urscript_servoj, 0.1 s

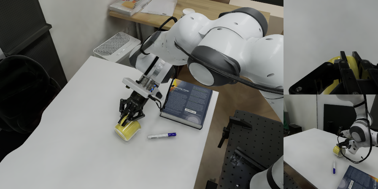R joints -11 52 -16 -101 78 106 30, 598 -75 112, 26 80 -54, 95 -32 -2, 17. Camera 297 411 962, 26 -60 -76, -92 -40 0
servoj([-0.1956, 0.9081, -0.2816, -1.7604, 1.3581, 1.8532, 0.5291])
rq_move(205)

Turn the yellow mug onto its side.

servoj([-0.2170, 0.9145, -0.2567, -1.7656, 1.4058, 1.8629, 0.5111])
rq_move(254)
